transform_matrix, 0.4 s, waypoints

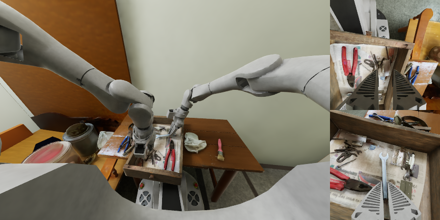R 305 -10 39, -5 38 -92, 99 14 1, 13. L 109 140 121, 27 13 -95, -1 99 14, 45. Base. Camera -239 22 582, 86 1 -51, 0 -100 -1
right matrix: -0.135 0.990 -0.050 0.305 0.913 0.144 0.382 -0.010 0.385 0.006 -0.923 0.039; gripper: 0.013
left matrix: -0.964 -0.009 0.266 0.109 0.028 0.991 0.134 0.140 -0.265 0.136 -0.955 0.121; gripper: 0.045
base: 0.000 0.000 0.000

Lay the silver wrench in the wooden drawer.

right matrix: -0.133 0.990 -0.051 0.305 0.912 0.142 0.385 -0.010 0.388 0.005 -0.922 0.030; gripper: 0.000
left matrix: -0.960 -0.076 0.269 0.103 -0.034 0.987 0.157 0.140 -0.277 0.142 -0.950 0.120; gripper: 0.046
